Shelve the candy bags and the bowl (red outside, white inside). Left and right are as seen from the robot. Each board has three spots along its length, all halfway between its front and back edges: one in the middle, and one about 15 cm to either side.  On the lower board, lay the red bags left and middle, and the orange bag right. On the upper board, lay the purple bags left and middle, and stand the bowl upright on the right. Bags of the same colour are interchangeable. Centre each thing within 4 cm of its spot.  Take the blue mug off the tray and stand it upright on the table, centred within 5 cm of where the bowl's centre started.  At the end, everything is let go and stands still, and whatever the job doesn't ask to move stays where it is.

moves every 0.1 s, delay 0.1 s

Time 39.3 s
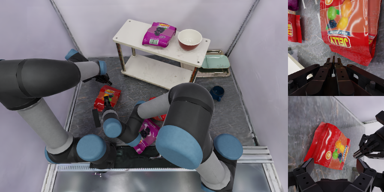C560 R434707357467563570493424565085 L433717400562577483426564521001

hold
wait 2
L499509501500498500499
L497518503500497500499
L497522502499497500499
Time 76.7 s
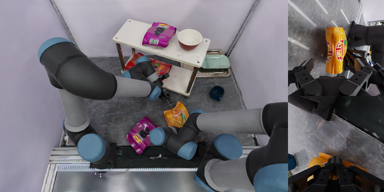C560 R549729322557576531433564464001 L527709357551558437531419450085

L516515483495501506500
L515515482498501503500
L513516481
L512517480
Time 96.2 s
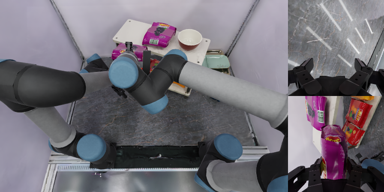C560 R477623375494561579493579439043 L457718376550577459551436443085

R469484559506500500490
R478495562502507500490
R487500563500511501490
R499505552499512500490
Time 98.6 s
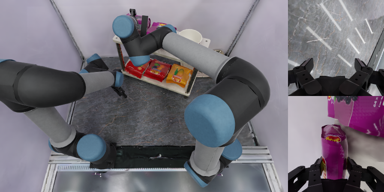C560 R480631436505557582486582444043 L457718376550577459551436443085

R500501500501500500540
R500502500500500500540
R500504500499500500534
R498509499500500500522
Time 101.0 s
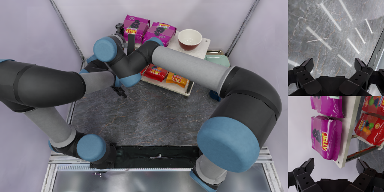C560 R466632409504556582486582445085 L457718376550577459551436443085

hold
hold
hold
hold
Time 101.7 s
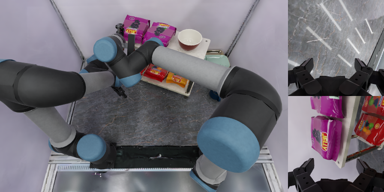C560 R466632409504556582486582445085 L457718376550577459551436443085

done
